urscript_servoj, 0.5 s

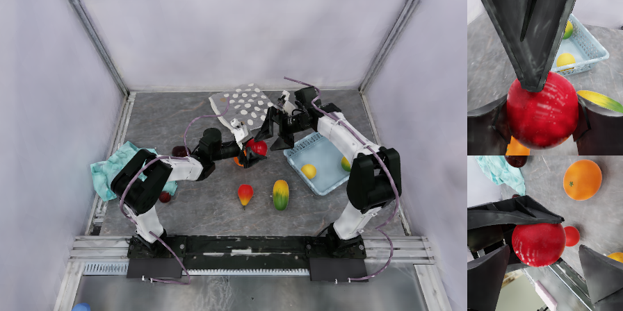R joints 17 99 80 -41 -45 28, 324 -74 197, 15 77 -63, 8 -64 -77, 89. L joints -37 102 46 50 39 2, 309 -56 170, 25 -97 -7, -97 -25 3, 65. Camera -165 16 950, 50 2 -87, 0 -100 -3
servoj([0.2965, 1.7244, 1.3923, -0.7190, -0.7787, 0.4927]) # right
rq_move(1) # right
servoj([-0.6530, 1.7767, 0.8028, 0.8738, 0.6746, 0.0367]) # left
rq_move(70) # left

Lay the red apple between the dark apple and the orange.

servoj([0.2332, 1.6919, 1.4933, -0.9564, -0.6174, 0.5005]) # right
rq_move(0) # right
servoj([-0.4739, 1.5800, 0.7843, 0.4692, 0.8347, 0.2361]) # left
rq_move(90) # left
